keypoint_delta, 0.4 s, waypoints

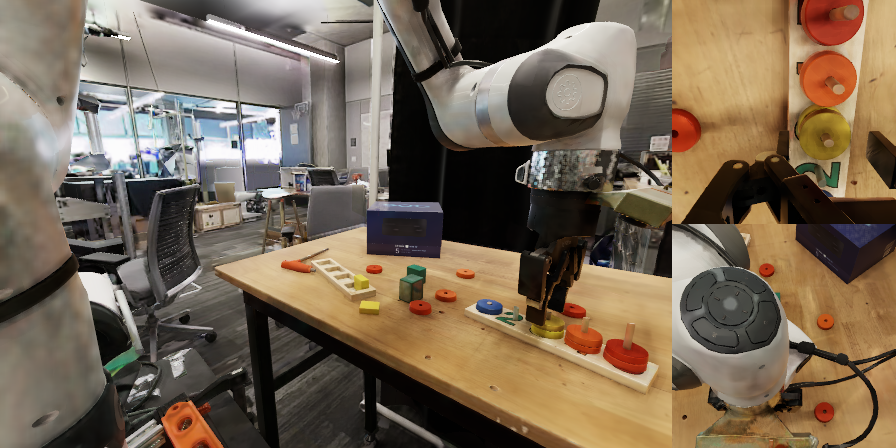R 286 210 386, -2 100 0, -82 -2 -57, 54. Camera 254, 0 21 98, 100 2 0

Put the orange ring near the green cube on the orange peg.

R505507501507499503500501498
